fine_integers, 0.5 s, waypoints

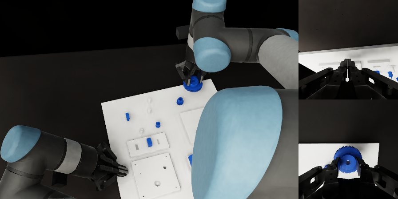R 700 -162 69, 0 0 -100, 24 -97 0, 31. L 417 61 33, 5 -67 -74, 100 7 0, 1. Camera 153 -10 755, 57 -1 -82, -2 -100 0
70013,-16237,6920,31156,3847,-24,3094,41711,6132,3324,17208,18421,-6634,139

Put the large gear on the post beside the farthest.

62222,-2730,6430,31147,3833,-34,42,41732,6115,3353,17191,18425,-6632,37
